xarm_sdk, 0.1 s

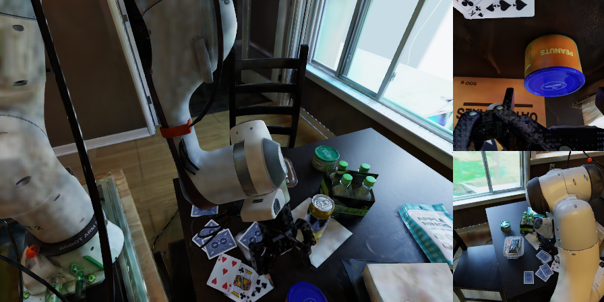R 365 -312 101, -8 -63 -77, 100 -10 -2, 87. Camera 161 -405 629, 38 66 -65, 85 -52 -3
arm.set_servo_cartesian([364.7, -311.7, 100.8, -178.7, 39.5, 85.2])
arm.set_gripper_position(849)

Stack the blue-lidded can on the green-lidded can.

arm.set_servo_cartesian([375.1, -313.5, 84.5, -179.9, 39.9, 85.6])
arm.set_gripper_position(850)
